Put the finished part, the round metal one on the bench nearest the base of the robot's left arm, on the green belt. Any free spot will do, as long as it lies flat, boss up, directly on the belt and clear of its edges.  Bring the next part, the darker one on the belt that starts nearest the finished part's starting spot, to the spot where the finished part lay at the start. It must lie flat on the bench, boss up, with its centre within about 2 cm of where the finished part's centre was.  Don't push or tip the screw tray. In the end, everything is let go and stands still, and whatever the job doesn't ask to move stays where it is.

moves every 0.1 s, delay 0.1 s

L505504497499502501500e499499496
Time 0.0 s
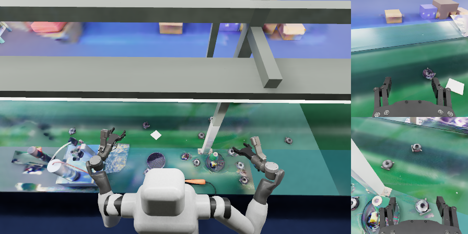C558 R599769362470557577594503535072e595774250 L407768389524524594597500475072e409793260

L520515487498509504500e496496484
L540530473496518508500e493491469
L555547456492525510500e490485457
L565557438489531511500e488479451
L566561421486534511500e487474450
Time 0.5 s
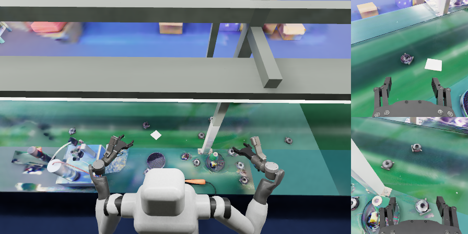C558 R599769362470557577594503535072e595774250 L424782375547534581585509448072e406789249

L561559410485534509500e488470453
L550550410485532506500e489470460
L536537422487526504500e491474471
L520521450492516503500e494483482
L508508479497506501500e498492492
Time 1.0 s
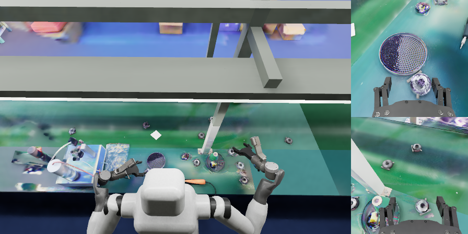C558 R599769362470557577594503535072e595774250 L448805334574556538545502411072e400777230

L502502495
hold
hold
hold
L508507502500493500500
L514514504500486500500
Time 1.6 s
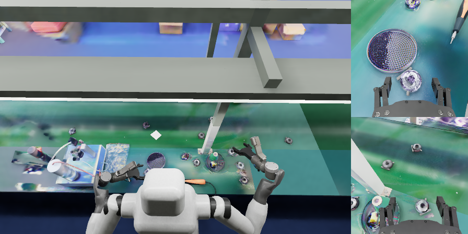C558 R599769362470557577594503535072e595774250 L449807331573557537544501410072e400775228

L514510500499491499500e507490485
L508511498499494499500e498488489
L502515498499494500500
L502515498499494499500
L501512499499495500500
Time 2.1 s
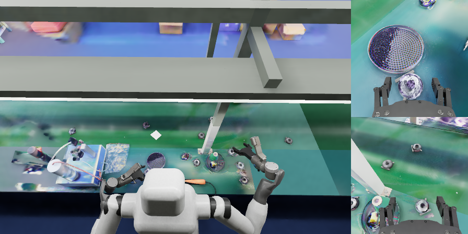C558 R599769362470557577594503535072e595774250 L453813332567557548558501419072e406772221

L501508499499497500500
L501506499
L500507499
L500508499
L500509500
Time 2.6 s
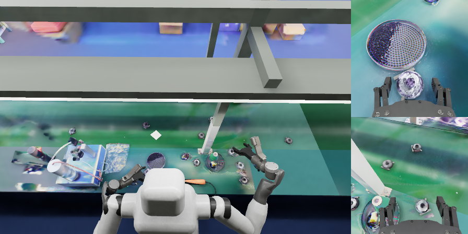C558 R599769362470557577594503535072e595774250 L453817332565557550561500421072e408771219

L500508500
L500504501
hold
hold
hold
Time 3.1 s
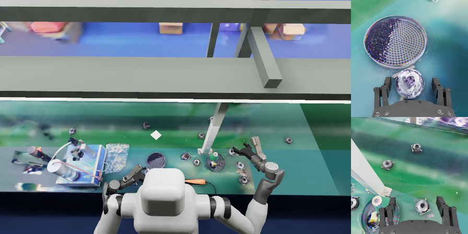C558 R599769362470557577594503535072e595774250 L453819332565557550561500421072e408772219

hold
L500500500500500500463
L500500500500500500463
L500500500500500500475
L500500499500500500486
L500500499500500500486
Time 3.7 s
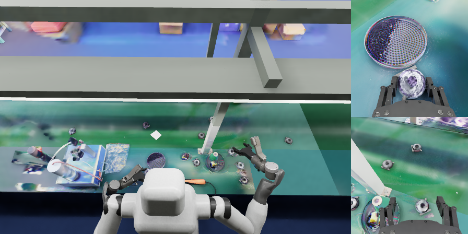C558 R599769362470557577594503535072e595774250 L453819332565557550561500421051e408772219

L500500500500500500486
L497496498
L493493496
L490485498
L488478502
L487474514
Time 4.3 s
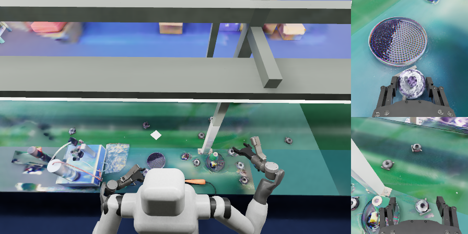C558 R599769362470557577594503535072e595774250 L450815331565557550561500421051e408771219

L487473524
L492482518
L497493507
L501499500
hold
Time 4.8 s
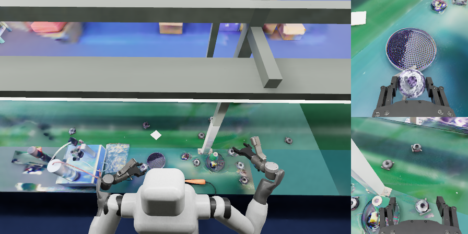C558 R599769362470557577594503535072e595774250 L446808337565557550561500421051e402775227

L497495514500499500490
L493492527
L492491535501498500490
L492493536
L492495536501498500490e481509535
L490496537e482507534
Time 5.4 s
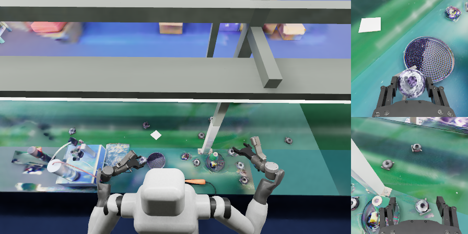C558 R599769362470557577594503535072e595774250 L443805353563557553564500423051e397781240

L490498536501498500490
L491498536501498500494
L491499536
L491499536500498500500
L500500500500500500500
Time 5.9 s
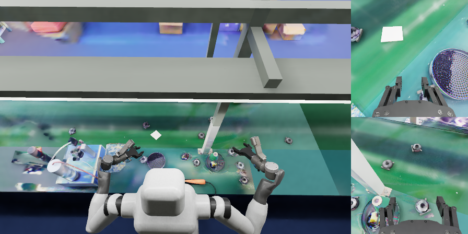C558 R599769362470557577594503535072e595774250 L439805369562557554566500425036e393784254

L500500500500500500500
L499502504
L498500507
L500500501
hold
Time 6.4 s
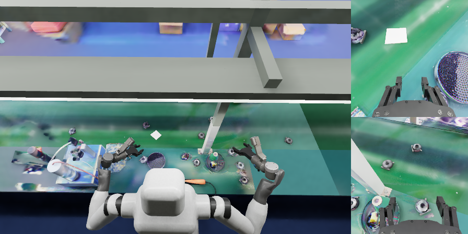C558 R599769362470557577594503535072e595774250 L439805371562557555566500425036e392784258

hold
L500501496498507502536
L502502491497515504536
L501502491497518505525
L501502491497518505507e466472521
L501502491497517506500e466469522
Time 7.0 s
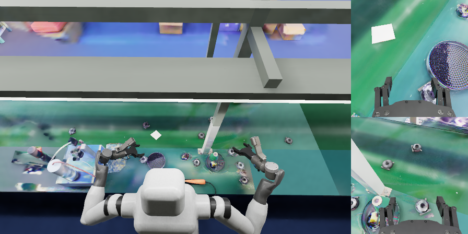C558 R599769362470557577594503535072e595774250 L441805367570562536547499412071e383777265

L500504490497517507500
L502503490498518506500
L501503492499518506500e482475525
L501503492499518506500e483474525
L499504491499518507500
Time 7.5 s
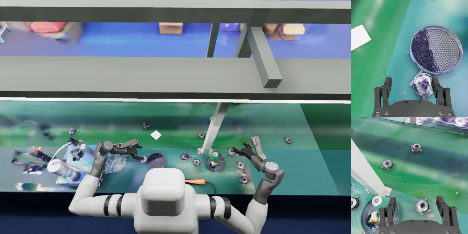C558 R599769362470557577594503535072e595774250 L441807362570570514519500402071e373766276

L501503491500518507500
L502502492500517506500
L501503493500516506500
L500503493500514506500
L500502495501511504500
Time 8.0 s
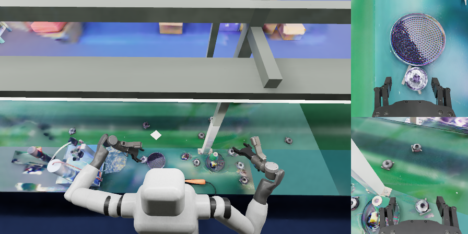C558 R599769362470557577594503535072e595774250 L442809356562578492487500401071e369755289

L500502495501512504500
L500503493501513504500e497477518
L499502495501512504500
L498500499501506503500
L500499500
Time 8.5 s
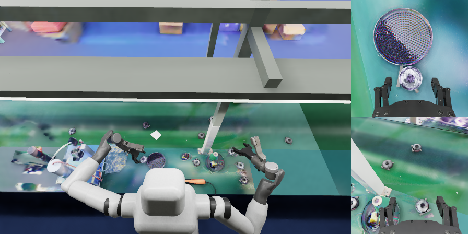C558 R599769362470557577594503535072e595774250 L442810354555582483469501405071e368746296

hold
hold
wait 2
L501508499
L502515499500502500500
L503517498
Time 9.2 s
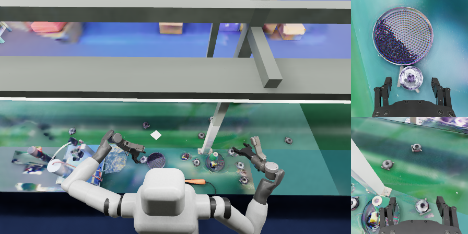C558 R599769362470557577594503535072e595774250 L442812354555582483468501405071e369746296

L503512498499502499500
L502509499e500492506
L501509499e499490506
L498508500
L499507500
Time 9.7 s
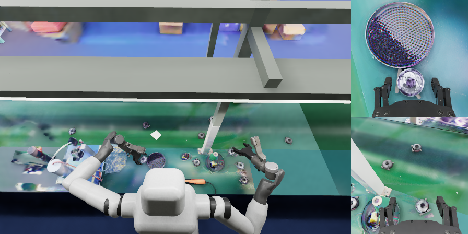C558 R599769362470557577594503535072e595774250 L443818353555581480466500406071e369745299

L500507501
L501508500
L501506499e500493505
L501503499e499492504
L498500500
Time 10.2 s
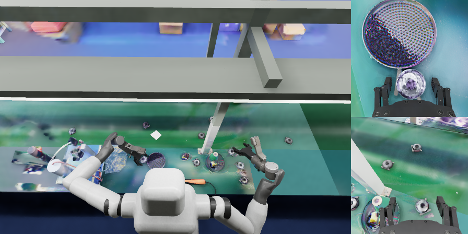C558 R599769362470557577594503535072e595774250 L443820353555581480466500406071e370745299

hold
hold
hold
hold
L500500501500501500464
L500500501500501500464
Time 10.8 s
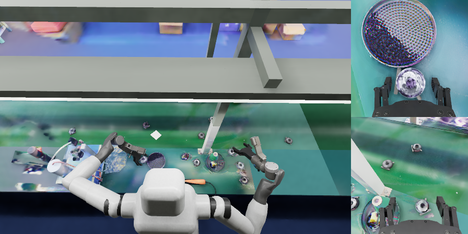C558 R599769362470557577594503535072e595774250 L443820353555581480466500406066e369744300

L500500500500500500476
L500501499500500500483
L500501499500500500483
L500500499500500500483
L496497500
L491494500
L490485503
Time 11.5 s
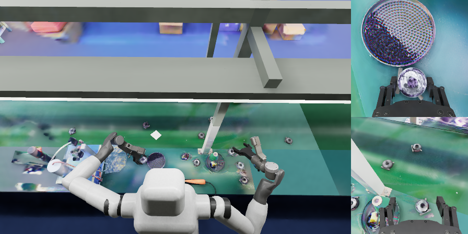C558 R599769362470557577594503535072e595774250 L442820353555581480465500406053e369743300

L491477506
L492473512
L492473517e500486509
L495483514e501488508
L498493506
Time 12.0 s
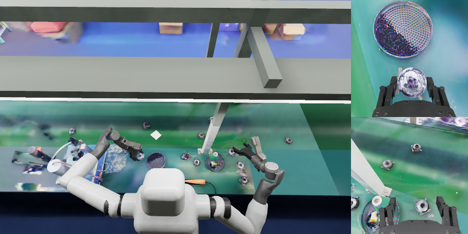C558 R599769362470557577594503535072e595774250 L438810357555581480466500406053e368740300

L500499500
L501499500
hold
L501498501
hold
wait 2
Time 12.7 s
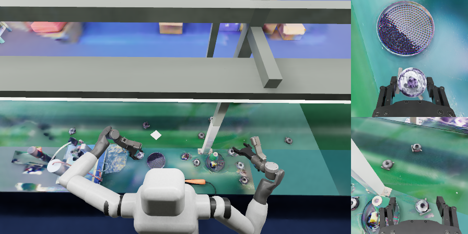C558 R599769362470557577594503535072e595774250 L438809358555581480466501406053e368738300

hold
L499497509500492500490
L497494519500485500490
L495494523500482501490
L495495524500481501490
L496496524501481500490
L496497523501482500490
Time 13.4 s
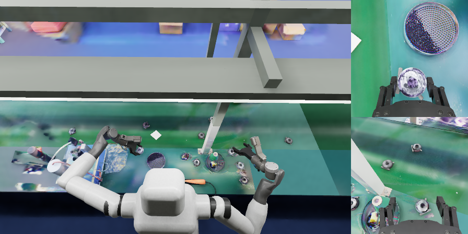C558 R599769362470557577594503535072e595774250 L437807368558581496493500400053e368738299

L495500522500482500490
L495501522500482500490
L495502522500482500490
L496502522500482500490
L496503522500482501490
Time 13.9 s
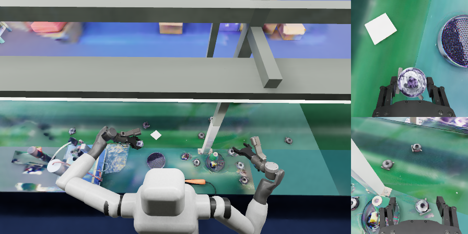C558 R599769362470557577594503535072e595774250 L436806380556581516526501403053e367738298

L497504522500482501490
L497505522500482500490
L497506521499482500490
L497509520499482500490
L497511520500482500490
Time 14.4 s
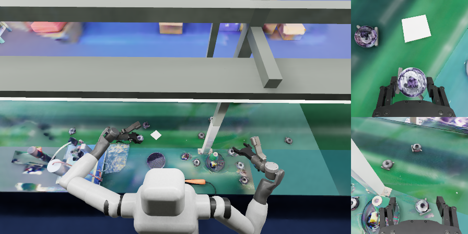C558 R599769362470557577594503535072e595774250 L434808392547582533557501418053e368741299

L496515515500483500490
L497517511500485500490
L499514506499490500490
L500512501499496500490
L499511500
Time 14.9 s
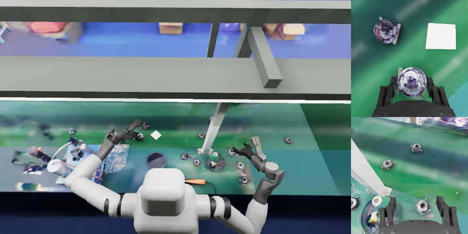C558 R599769362470557577594503535072e595774250 L434814399538581544575500434053e371746301

L498511500
L499510500
L498509500
L498509500
L498510499
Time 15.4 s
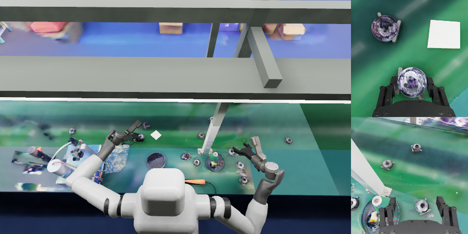C558 R599769362470557577594503535072e595774250 L433818399538581544576500435053e371748301

L499507499
L499504499
L499502500
L499502500
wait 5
L499500500500499500520
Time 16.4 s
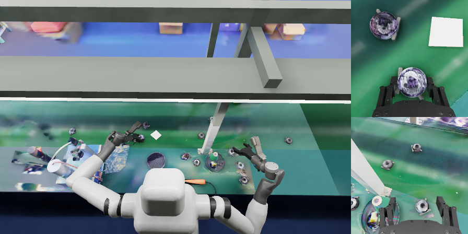C558 R599769362470557577594503535072e595774250 L433820399538582544576500435053e372748301

L499499500500499500520
L501488503500500500515
L502476506
L504474511502493499500
L504480513504486498500
